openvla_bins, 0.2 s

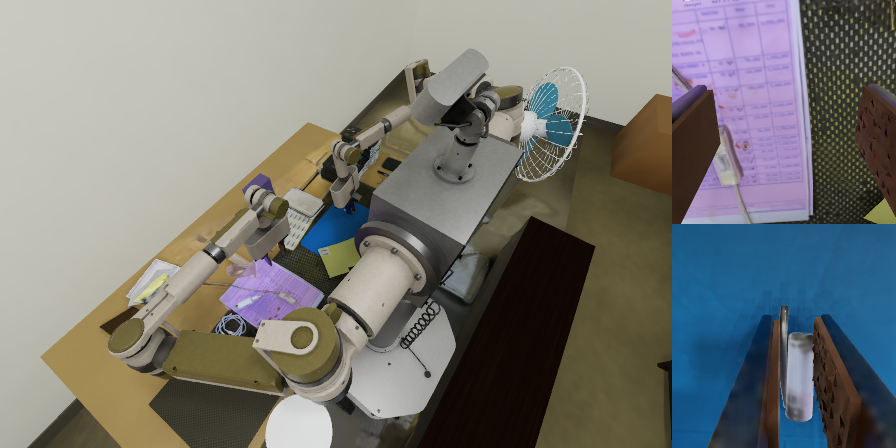R 59 -57 1158, 18 66 73, -50 70 -51, 12. L -202 103 947, 0 58 81, 62 -64 45, 56. Camera 951, 0 -59 -81

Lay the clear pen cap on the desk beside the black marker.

161 101 147 130 131 130 25 128 128 128 128 128 128 171
